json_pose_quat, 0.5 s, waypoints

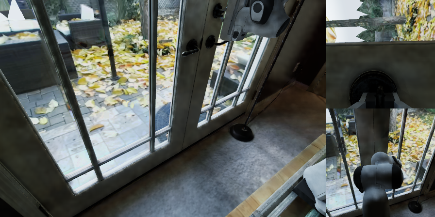R 674 -213 303, 100 6 1, 1 3 -100, 9. Camera 69 495 442, 65 -44 -62, -54 -84 3
{"arm": {"position": [0.674, -0.213, 0.303], "rotation": [0.524, -0.507, 0.489, -0.479], "gripper": 0.009}}

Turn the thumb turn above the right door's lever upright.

{"arm": {"position": [0.675, -0.212, 0.303], "rotation": [0.666, -0.285, 0.645, -0.243], "gripper": 0.000}}
